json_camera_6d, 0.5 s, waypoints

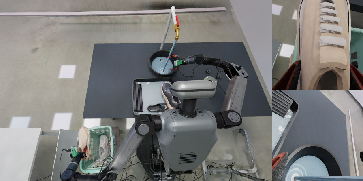R 289 -233 1045, -86 2 51, -18 -95 -27, 90. L -420 453 962, -1 -35 94, 98 -19 -6, 54. Camera 1166, 0 -36 -93
{"right": {"position": [0.289, -0.233, 1.045], "rotation": [-0.477, 0.325, -0.816, -0.185, -0.945, -0.269], "gripper": 0.090}, "left": {"position": [-0.420, 0.453, 0.962], "rotation": [-0.200, -0.918, -0.343, 0.980, -0.190, -0.063], "gripper": 0.054}}

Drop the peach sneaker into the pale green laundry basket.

{"right": {"position": [0.289, -0.233, 1.045], "rotation": [-0.480, 0.326, -0.815, -0.193, -0.945, -0.264], "gripper": 0.091}, "left": {"position": [-0.355, 0.526, 1.020], "rotation": [-0.436, -0.786, -0.439, 0.897, -0.420, -0.140], "gripper": 0.014}}
